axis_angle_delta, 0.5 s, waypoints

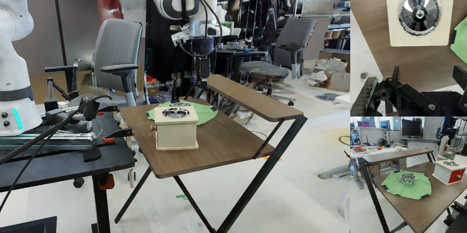R 616 -151 215, 1 -1 -100, 26 97 -1, 89. Camera 213 -1038 486, 30 88 -37, 95 -32 0

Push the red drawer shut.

position: -0.4 -0.1 0.0; rotation: 0.54 0.75 0.38 1.1; gripper: 8.8
